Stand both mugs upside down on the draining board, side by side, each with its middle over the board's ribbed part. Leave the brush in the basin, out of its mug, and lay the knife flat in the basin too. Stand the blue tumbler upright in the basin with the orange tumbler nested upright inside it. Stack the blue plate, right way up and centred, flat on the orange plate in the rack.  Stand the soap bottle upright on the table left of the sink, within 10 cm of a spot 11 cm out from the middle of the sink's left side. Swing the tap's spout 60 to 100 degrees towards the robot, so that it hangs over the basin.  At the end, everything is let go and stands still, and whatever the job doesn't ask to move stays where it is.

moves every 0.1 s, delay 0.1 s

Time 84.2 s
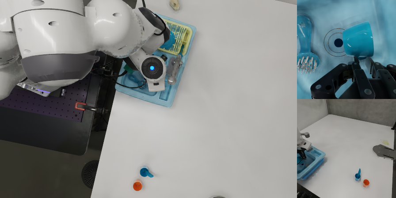C586 R507751302507598520561480576022e457588289

R497500503
R497500503
R497500503
R496500503
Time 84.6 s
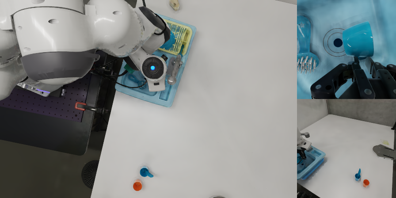C586 R507751302506598520562480576022e457588290

R496500503
R496500503
R496499503500500501515
R496499503500499501515
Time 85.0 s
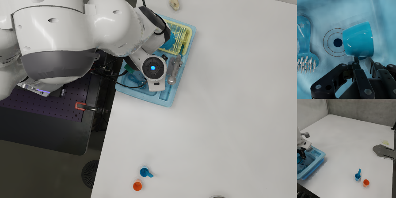C586 R507751302506598520562480576022e457588290

R493491500500499500515
R491482496500500499507
R491469491
R491456488500502497500
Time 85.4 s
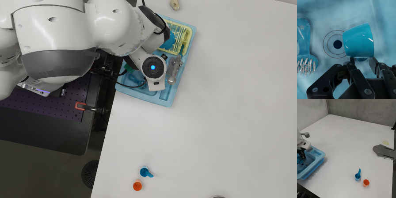C586 R507751303506598520562481576037e456587290

R489447490505512497500
R486442494510522496500
R481447498515531497538
R478455499518534498538
